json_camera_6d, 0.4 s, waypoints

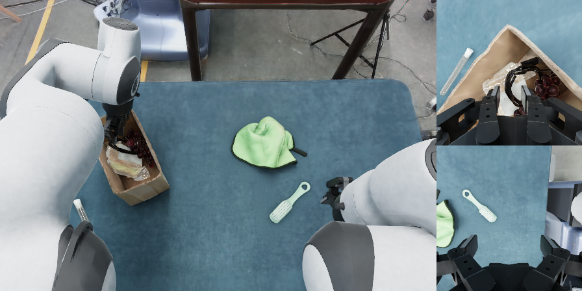R 215 155 555, -2 41 91, -2 91 -41, 85. L -286 -31 805, -28 65 71, 25 -66 70, 30. Camera 876, 0 -39 -92
{"right": {"position": [0.215, 0.155, 0.555], "rotation": [1.000, 0.030, 0.007, -0.025, 0.912, -0.409], "gripper": 0.085}, "left": {"position": [-0.286, -0.031, 0.805], "rotation": [-0.928, -0.372, -0.024, 0.248, -0.664, 0.705], "gripper": 0.030}}

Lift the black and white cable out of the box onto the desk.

{"right": {"position": [0.215, 0.155, 0.555], "rotation": [1.000, 0.030, 0.007, -0.025, 0.912, -0.409], "gripper": 0.085}, "left": {"position": [-0.296, -0.036, 0.802], "rotation": [-0.535, -0.803, 0.262, 0.779, -0.349, 0.521], "gripper": 0.030}}
